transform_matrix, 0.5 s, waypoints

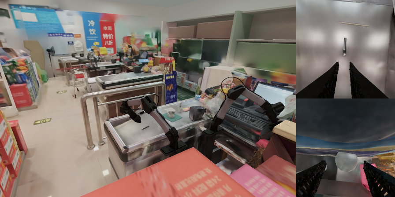R -391 -507 150, -66 -10 -75, -4 99 -10, 90. L 423 313 74, 1 -58 -81, -100 -4 2, 28. Camera -743 891 836, 80 -47 -37, -50 -87 0
right matrix: -0.751 -0.035 -0.659 -0.391 0.037 0.995 -0.096 -0.507 0.659 -0.096 -0.746 0.150; gripper: 0.090
left matrix: 0.045 -0.999 0.010 0.423 -0.810 -0.042 -0.585 0.313 0.585 0.019 -0.811 0.074; gripper: 0.028

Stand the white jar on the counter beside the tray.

right matrix: -0.756 -0.026 -0.655 -0.398 0.048 0.994 -0.095 -0.505 0.653 -0.103 -0.750 0.108; gripper: 0.091
left matrix: 0.046 -0.999 0.009 0.423 -0.809 -0.042 -0.586 0.312 0.585 0.020 -0.810 0.074; gripper: 0.029
